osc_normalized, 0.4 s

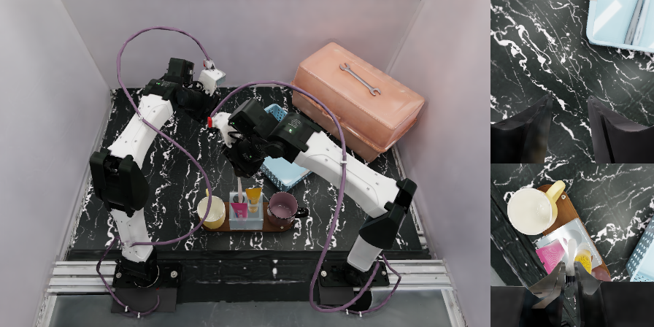R 212 32 265, 22 53 -82, 87 -49 -9, 10. L 448 130 203, 47 -48 -74, -71 -71 1, 36. Camera -170 15 943, 51 0 -86, 0 -100 0

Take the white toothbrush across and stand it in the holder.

[0.035, 0.067, -0.147, -0.090, 0.060, 0.002, 1.00, 0.007, 0.007, -0.009, 0.007, 0.002, 0.003, 0.17]
